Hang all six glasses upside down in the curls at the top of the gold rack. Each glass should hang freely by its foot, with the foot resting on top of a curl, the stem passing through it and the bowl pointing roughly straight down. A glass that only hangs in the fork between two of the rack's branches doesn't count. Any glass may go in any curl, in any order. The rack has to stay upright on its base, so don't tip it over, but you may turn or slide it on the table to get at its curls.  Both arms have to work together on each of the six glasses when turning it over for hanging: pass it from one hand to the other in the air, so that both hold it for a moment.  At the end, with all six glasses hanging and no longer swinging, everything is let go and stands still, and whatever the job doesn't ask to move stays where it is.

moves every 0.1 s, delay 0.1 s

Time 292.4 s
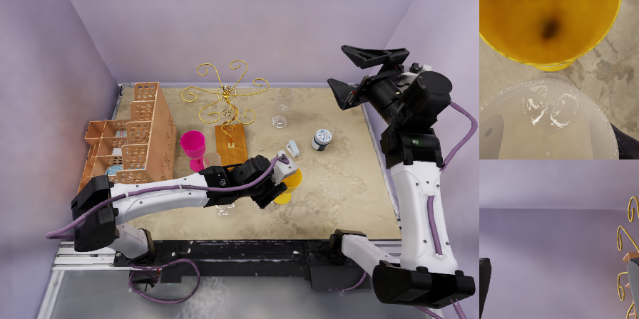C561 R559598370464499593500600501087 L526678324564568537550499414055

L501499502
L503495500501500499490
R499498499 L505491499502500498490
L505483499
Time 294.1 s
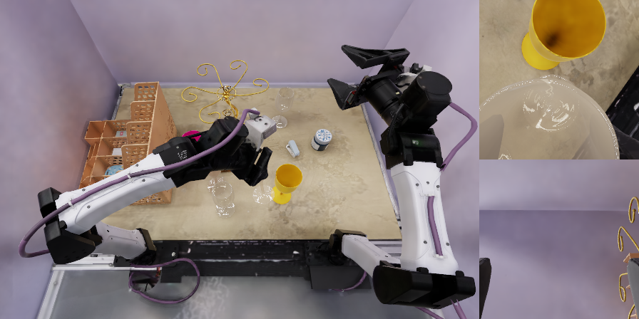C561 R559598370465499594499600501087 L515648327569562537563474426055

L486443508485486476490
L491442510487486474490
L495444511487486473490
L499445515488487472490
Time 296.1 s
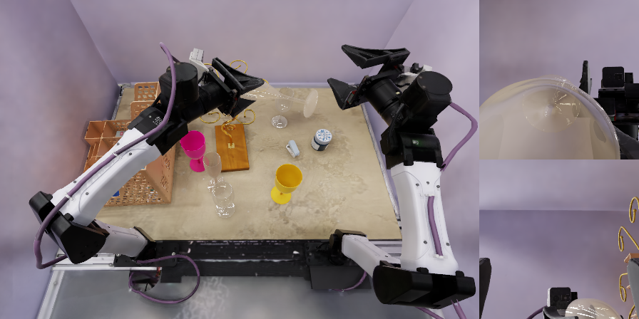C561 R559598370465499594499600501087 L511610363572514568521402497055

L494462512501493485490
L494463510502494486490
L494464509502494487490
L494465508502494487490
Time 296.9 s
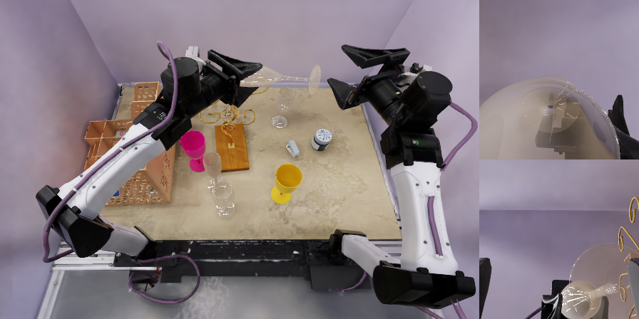C561 R559598370465499594499600501087 L510606369567508574507400505055

L494470502504497492490
L494472501505497493490
L494473500504497493490
L495473500504497494490
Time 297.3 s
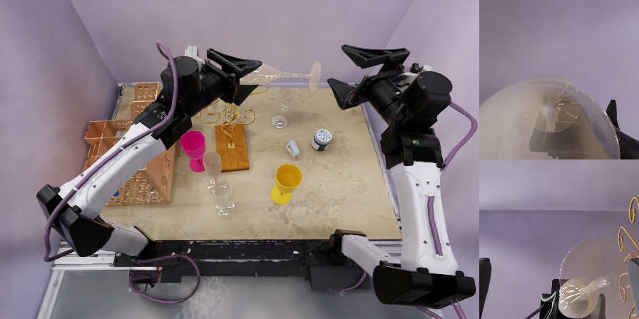C561 R559598370465499594499600501087 L510605370566507575505400505055

L495475500504498494490
L496481499504499496490
L498492499
hold
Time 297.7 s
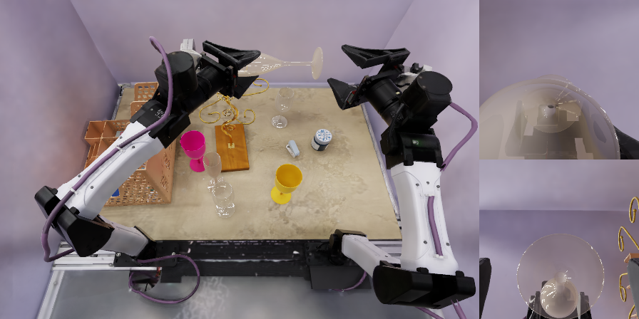C561 R559598370465499594499600501087 L509598370565500576500400501055

L500502499
L500502499
L500502499
L500502499
L500502499
L500502499
L500502499
L500502499
L500502499
L500502499
L500502499
L500502499
L500502499
L500502499
L500502499
R495499504 L500502499
R491498508500499500500 L500502499
R485498509 L500502499
R483501510500499501500 L500502500
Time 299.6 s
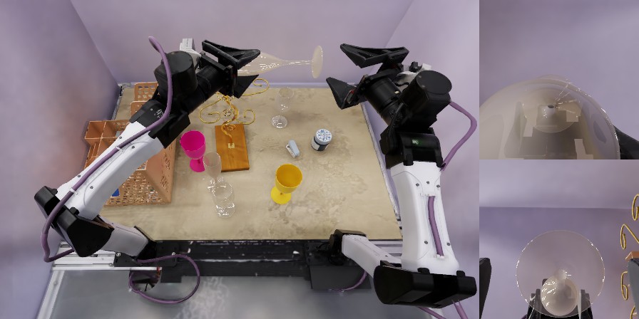C561 R557597370463498593499600501087 L509598370565500576499400500055

R488503509 L500503500
R491502507 L501503500
R493502507 L501503500
R492503507
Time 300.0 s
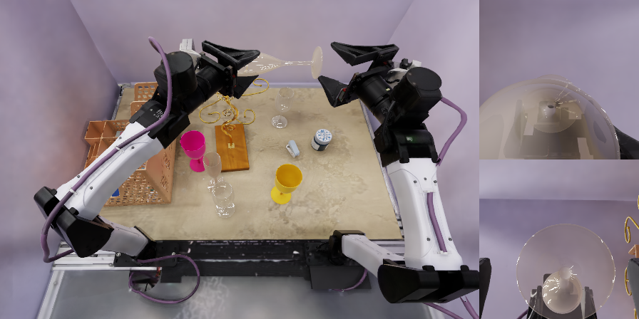C561 R552596370461498592499600502087 L509598370565500576500400501055

R492503506499501500500
R493503506
R493503506
R492503505
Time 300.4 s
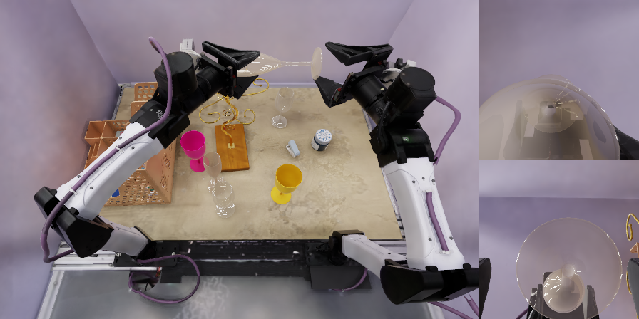C561 R550596370461498592499600501087 L509598370565500576500400501055

R494503505
R498503506
R501503506
R501503506
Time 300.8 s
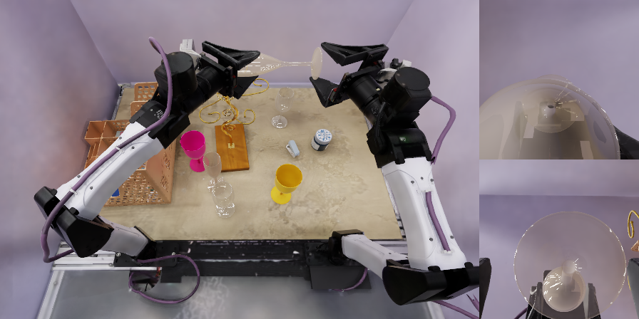C561 R548596370460498592499600501087 L509598370565501576500400501055

R500503506
R500503505
R500503505
R500502503
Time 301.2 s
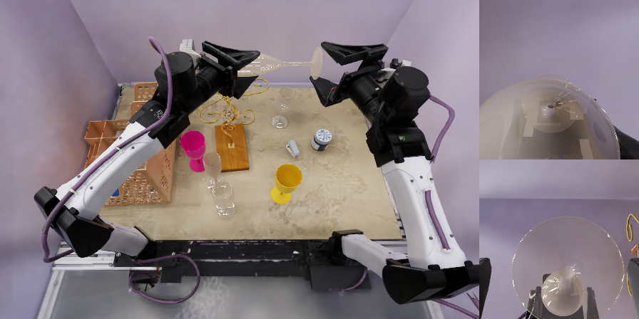C561 R548597371462499592499600501087 L509598370565501576500400501055

hold
hold
hold
hold
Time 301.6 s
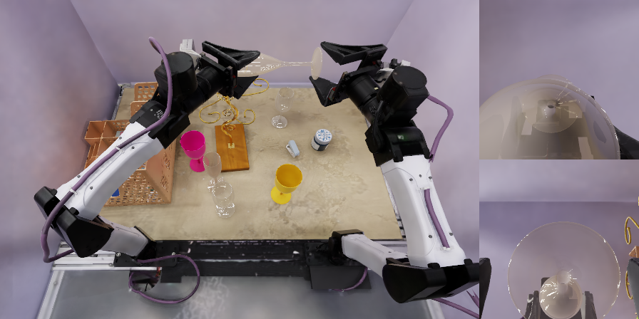C561 R548597372462499593499600500087 L509598370565501576500400501055

R499499499501499500466
R500499500501499500467
R499500500501499500476
R500499499501499500484
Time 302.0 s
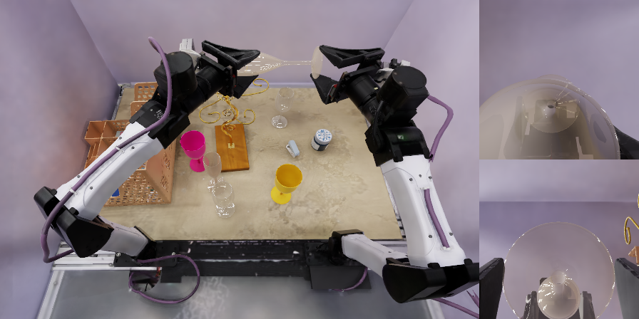C561 R548598372462499593499600500070 L509598370564500576499400500055

R500499499501499500484
R500499499501499500484
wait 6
L500502501
L500502501
L500502501
L500502501
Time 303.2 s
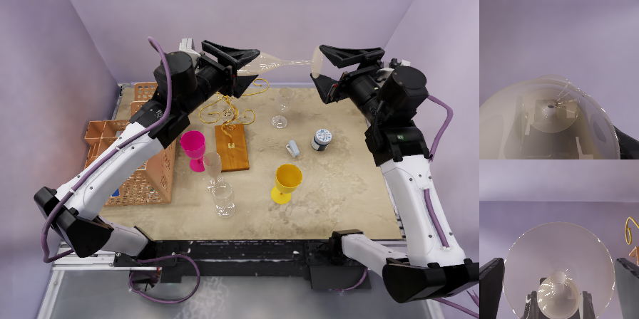C561 R548597372462499593499600501070 L509598370564499576499400500055

L500502501
L500502501
hold
hold
L500502501
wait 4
L500501501499500500534
L500501501499500500534
L500500500499500500529
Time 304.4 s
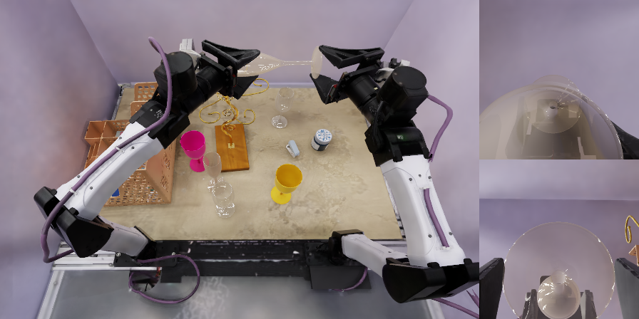C561 R547597371460498592499600502070 L509599370564501576501400501071

R503502502499503501490 L500495501
R504503503498504501490 L500492501502499498500
R504503503498504501490 L500492500502500498500
R505503503498504501490 L500492500502500498500
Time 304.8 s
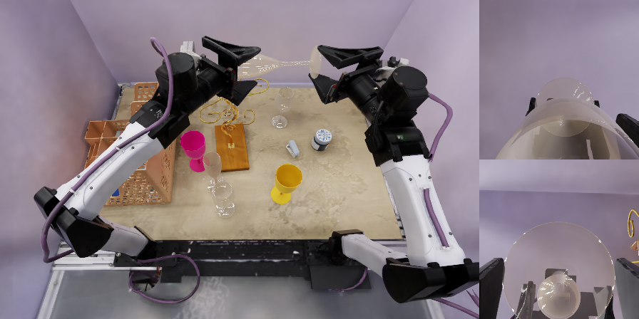C561 R547597371459497591500600503070 L509600370564504576502400503087

R508503503498503501490 L497492497503500498500
R510503502 L493492495503500498500
R515503501 L487493490502500498500
R518503500 L480494485
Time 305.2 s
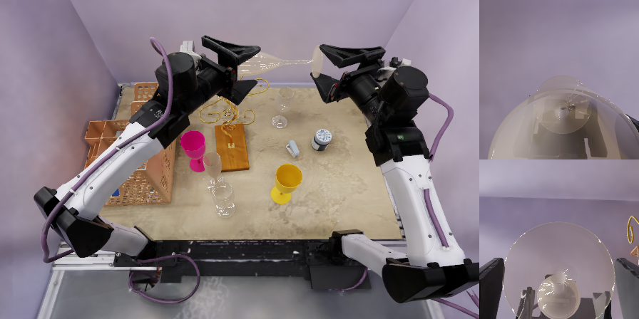C561 R549597372462497592500600503070 L509600370564503576501400503087

R521503500498498497490 L473496478
R521504500497495493490 L470498474
R515503502496492486490 L469501472
R508501504496490480490 L469506473
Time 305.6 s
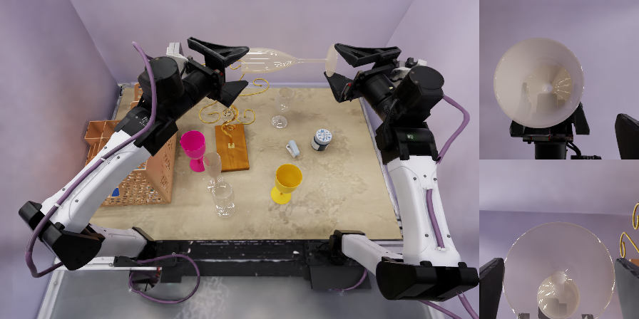C561 R558597373465499594502600502070 L501596365563499577499400500087

R499501505496487475490 L468512475498500502500
R496507505495487473490 L468517476497500503500
R495513505494487472490 L468519478497499503500
R497516506494489472490 L468521479497499503500
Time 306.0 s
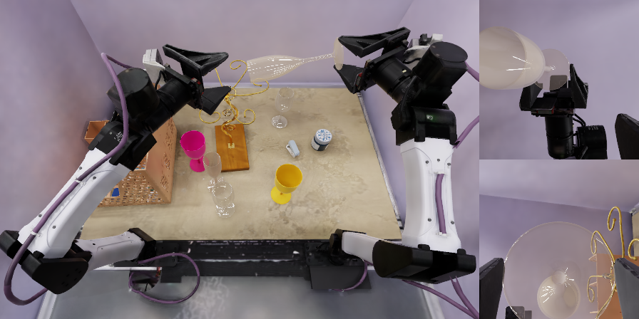C561 R560593375459506591523597504070 L491594358562497578497400498087

R496519507494489471490 L467524482497498503500
R496520507495489471490 L467526485496497503500
R493522507495489471490 L467527488496496503500
R491524508496489472490 L468528489496496502500
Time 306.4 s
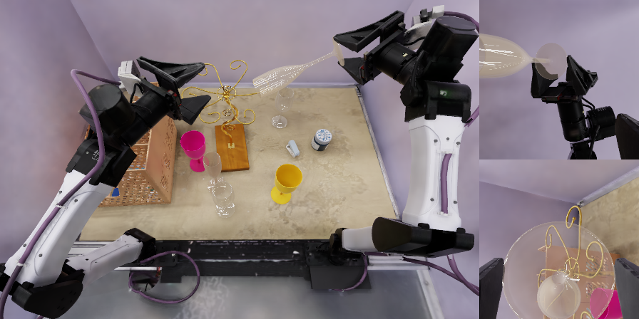C561 R560594379456518588548588506070 L479596352558496581497400497087

R486526510497489472490 L468530491496495502500
R485527513498490471490 L468531493495495502500
R483527518500492471490 L468530494495494502500
R480527521501493471490 L468530495495494502500
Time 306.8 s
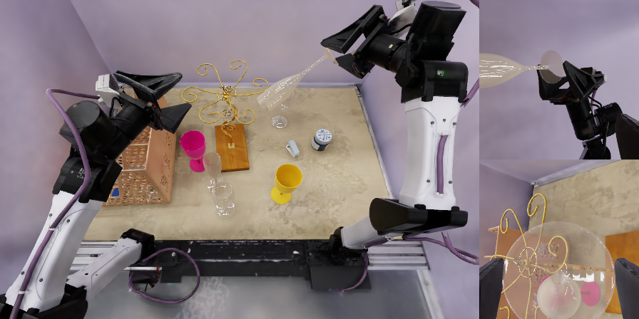C561 R555598383454529584568573513070 L467600350551496586498400496087

R477528525503494471490 L469532495495494502500
R476528528504495471490 L470533494495494501500
R475527531506495472490 L472533495495494501500
R474526532508496473490 L473532495495494501500
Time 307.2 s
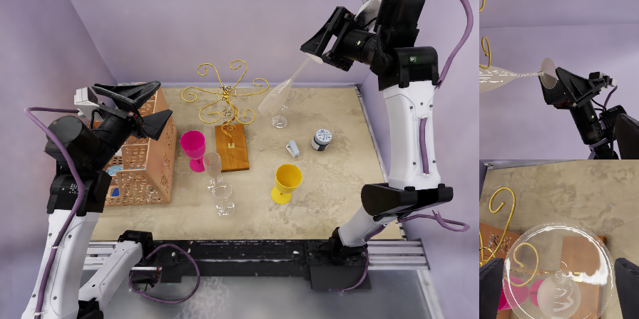C561 R546604390456536582583552521070 L455605348541496591499400496087

R482520525507498479490 L482526496495497501500
R481515526509498480490 L486525498495498500500
R479512529512498481490 L489525499495499500500
R479512528511498483490 L490524499495499500500
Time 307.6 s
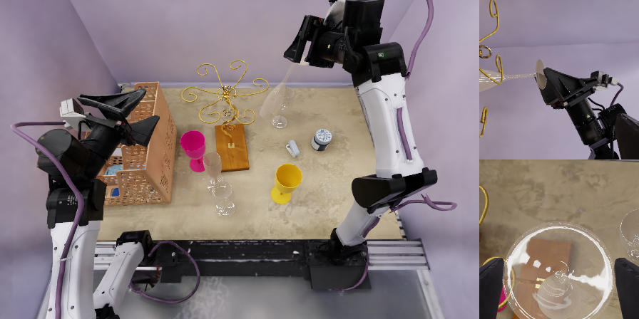C561 R539611396461541582590533527070 L448608346535496594500400496087

R472515529511497483490 L494519499496500500500
R471518529511497483490 L499515499496501500500
R472519528511497483490 L502515500496502500500
R471518520509498486490 L501515501496501500500
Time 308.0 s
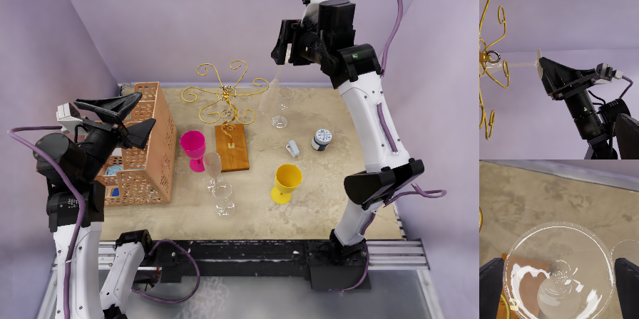C561 R530614402463538585593516533070 L445609346533496594500400496087

R475514513507499489490 L501515501496501500500
R478508508506500492490 L501515501496501500500
R481505506506500494490 L501514501497501500500
R485506507504500495490 L500510501
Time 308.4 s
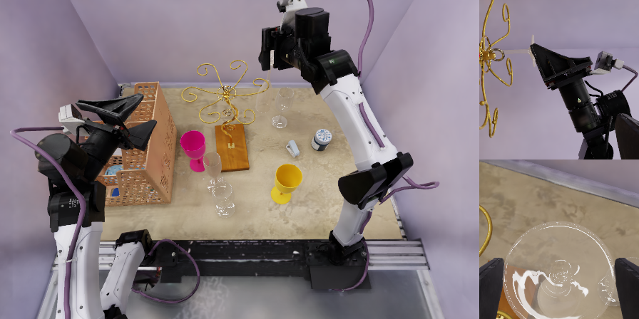C561 R523617404465536587593505536070 L446611346534498594500400498087

R488509505502500496490 L500505500
R490507502501500497490
R490506500
R489507498
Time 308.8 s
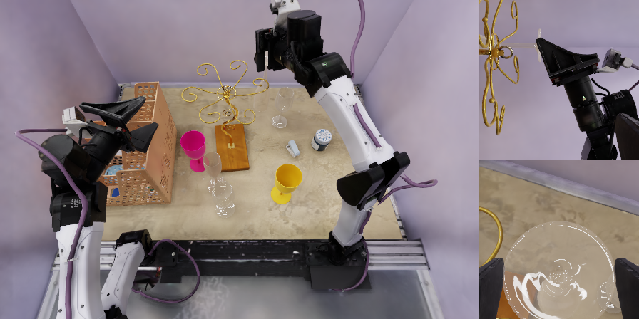C561 R520618404466534587593502536070 L446613346534500594499400500087

R489505497
R490503497
R493500498
R496499500
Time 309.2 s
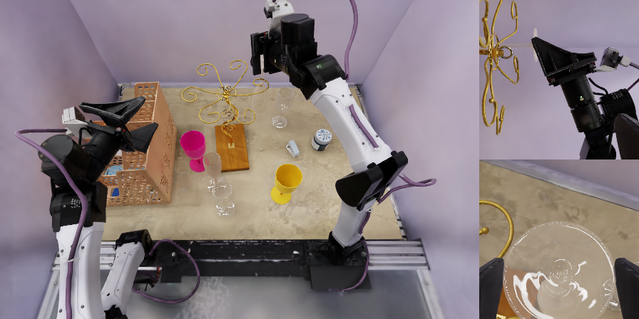C561 R517620403466535587593501536070 L446613346534499594499400500087

R497499500
R498499501
R497499501
R497499500
R497500500
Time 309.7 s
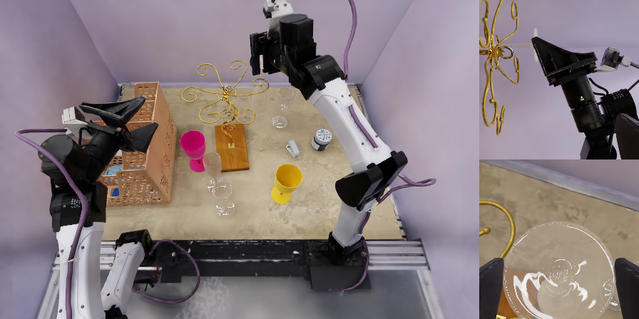C561 R517620403466535587593501536070 L446613346534499594499400500087

R498500500
hold
hold
hold
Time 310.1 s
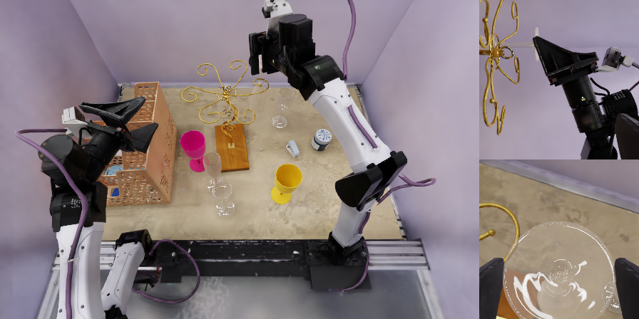C561 R516619403466534587593500536070 L446613346534499594500400500087

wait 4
R495502494
R491501487499501499490
R484500480
R480494475
R482495474499501499490
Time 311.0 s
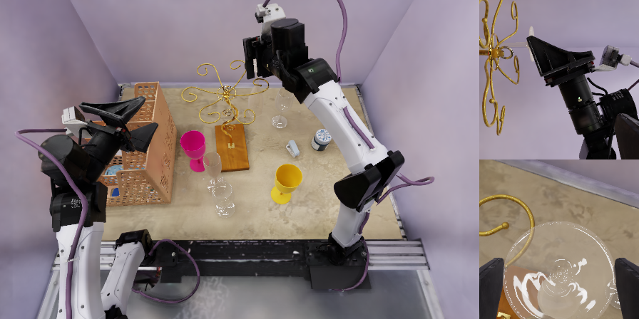C561 R512621400466536587593498537070 L446613346534499594500400499087

R487497474499502498490
R494494474499503498490
R500492473500503499490
R507488472501503501490
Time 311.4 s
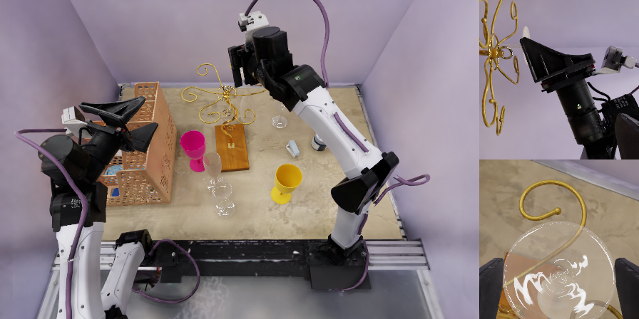C561 R504623394466537586592495539070 L446613346534499594500400499087

R512484472502504503490
R517481476503503505490
R519480480503503507490
R521484486501502507490
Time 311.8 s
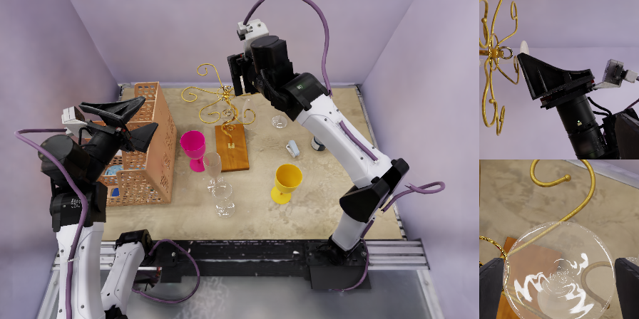C561 R506623387467538587592493538070 L446613346534499594500400499087

R522487490501502507490
R521489493500501507490
R520492494500500507490
R518490495500500506490
